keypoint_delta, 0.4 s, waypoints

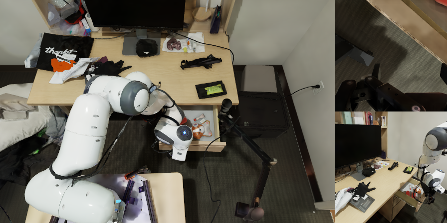R 56 1211 354, -5 100 6, 81 0 59, 87. Camera 1080, 0 89 45, 100 0 0

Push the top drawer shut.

R507525558496505543458463589
